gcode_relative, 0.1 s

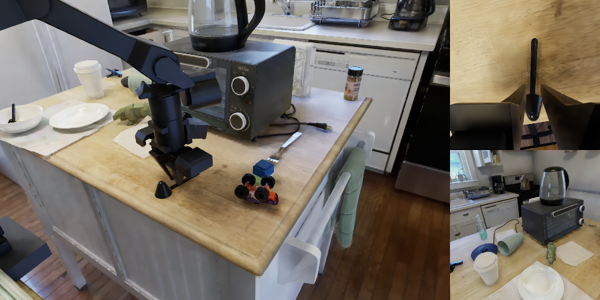R 301 -186 23, 0 0 -100, -25 -97 0, 19. Camera -68 -550 405, 71 46 -53, 52 -85 -4

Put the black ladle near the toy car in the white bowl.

G91 G1 X0.0 Y0.0 Z-2.9 A0.0 B0.0 C0.0 S19.7
